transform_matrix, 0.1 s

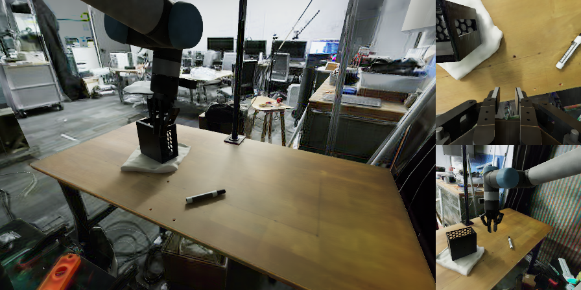R 495 52 181, -21 8 -97, -26 -96 -3, 23. Camera 52 -377 425, 79 42 -44, 47 -88 1
matrix: 0.942 -0.262 -0.209 0.495 -0.250 -0.965 0.082 0.052 -0.223 -0.025 -0.975 0.181; gripper: 0.023

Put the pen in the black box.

matrix: 0.899 -0.312 -0.308 0.450 -0.284 -0.949 0.135 -0.003 -0.334 -0.034 -0.942 0.164
